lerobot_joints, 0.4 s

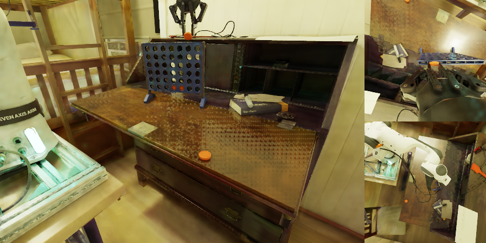R joints -7 1 -14 -113 -1 114 -38, 526 -205 278, 2 -2 -100, -32 95 -3, 30. Camera -79 -630 269, 72 54 -43, 60 -80 -1
{"j1.pos": -6.6, "j2.pos": 0.8, "j3.pos": -14.3, "j4.pos": -112.5, "j5.pos": -0.9, "j6.pos": 114.4, "j7.pos": -38.3, "grip.pos": 34}

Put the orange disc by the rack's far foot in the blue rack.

{"j1.pos": -6.9, "j2.pos": 0.6, "j3.pos": -14.4, "j4.pos": -113.6, "j5.pos": -0.5, "j6.pos": 115.5, "j7.pos": -38.9, "grip.pos": 0}
